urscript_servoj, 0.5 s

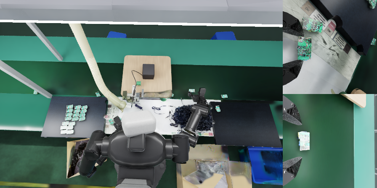R joints -16 -18 -24 -76 10 39 36, 560 -511 58, 75 0 -66, 0 -100 0, 76. L joints 30 23 -31 -124 47 6 74, 254 206 25, 53 37 -76, 58 -81 1, 55. Camera -40 -34 1407, 38 3 -92, 4 -100 -1
servoj([-0.2877, -0.3090, -0.4197, -1.3276, 0.1799, 0.6810, 0.6336]) # right
rq_move(46) # right
servoj([0.5224, 0.4062, -0.5362, -2.1669, 0.8282, 0.1094, 1.2955]) # left
rq_move(102) # left

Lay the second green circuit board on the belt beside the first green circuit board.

rq_move(45) # right
servoj([0.5588, 0.4152, -0.5368, -2.2380, 0.7874, 0.1520, 1.2601]) # left
rq_move(134) # left
